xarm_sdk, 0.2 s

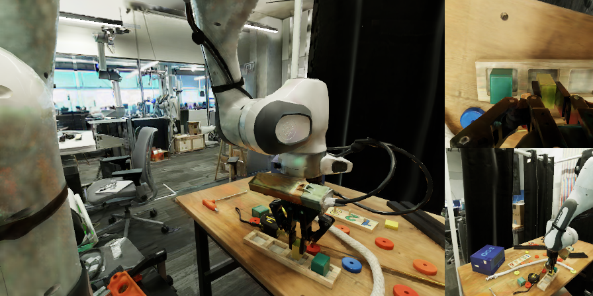R 430 -86 44, 0 0 -100, -9 100 0, 16. Camera 34 -300 355, 64 74 -21, 75 -66 -3
arm.set_servo_cartesian([430.0, -85.9, 44.1, 179.9, -0.2, -174.8])
arm.set_gripper_position(164)

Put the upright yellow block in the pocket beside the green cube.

arm.set_servo_cartesian([431.3, -85.9, 41.1, 179.8, 0.1, -175.0])
arm.set_gripper_position(0)
